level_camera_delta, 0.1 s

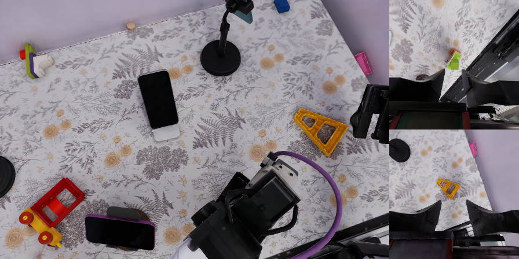R 354 581 231, 4 72 69, 100 0 -6, 71. L 84 637 43, 27 92 28, 77 -3 -63, 45. Camera 772, 0 94 34, 100 0 0

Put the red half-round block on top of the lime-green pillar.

R500500500500500500501 L434471502496472505501
